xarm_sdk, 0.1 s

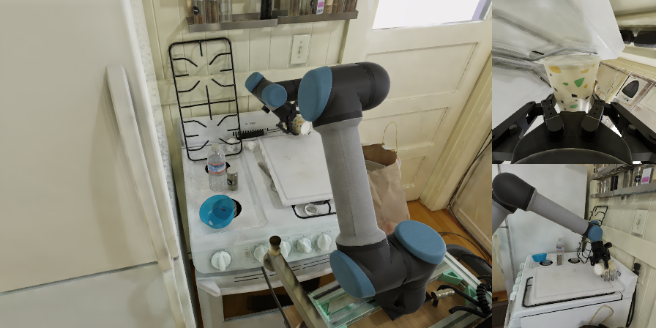R 671 -95 122, -22 -67 -71, 20 -74 64, 67. Camera -275 581 831, 71 -32 -62, -41 -91 0
arm.set_servo_cartesian([671.1, -95.3, 121.9, 138.1, 17.4, -0.2])
arm.set_gripper_position(670)

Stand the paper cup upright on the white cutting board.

arm.set_servo_cartesian([674.2, -93.4, 117.9, 138.1, 17.6, 0.0])
